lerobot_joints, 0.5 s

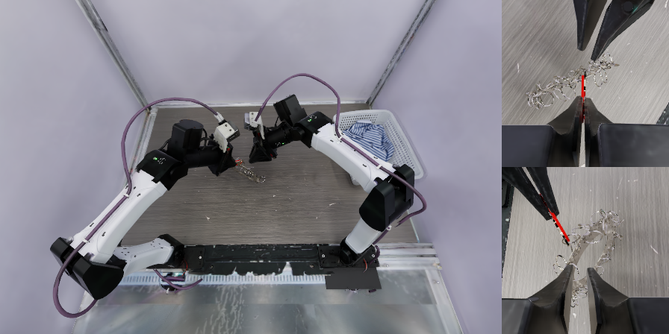R joints 34 99 92 -43 -50 -35, 278 27 235, -10 87 -49, 99 4 -13, 15. L joints -31 67 67 -37 23 11, 250 84 256, 43 -72 -55, -82 -56 8, 3. Camera -112 15 856, 49 2 -87, 0 -100 -3
{"right_j1.pos": 34.1, "right_j2.pos": 99.3, "right_j3.pos": 92.0, "right_j4.pos": -43.3, "right_j5.pos": -50.2, "right_j6.pos": -35.0, "right_grip.pos": 17, "left_j1.pos": -30.9, "left_j2.pos": 66.9, "left_j3.pos": 67.4, "left_j4.pos": -37.1, "left_j5.pos": 22.8, "left_j6.pos": 10.7, "left_grip.pos": 4}

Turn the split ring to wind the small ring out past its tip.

{"right_j1.pos": 37.7, "right_j2.pos": 97.3, "right_j3.pos": 91.1, "right_j4.pos": -41.8, "right_j5.pos": -42.5, "right_j6.pos": -36.7, "right_grip.pos": 18, "left_j1.pos": -35.4, "left_j2.pos": 64.2, "left_j3.pos": 65.2, "left_j4.pos": -34.5, "left_j5.pos": 15.6, "left_j6.pos": 32.8, "left_grip.pos": 0}
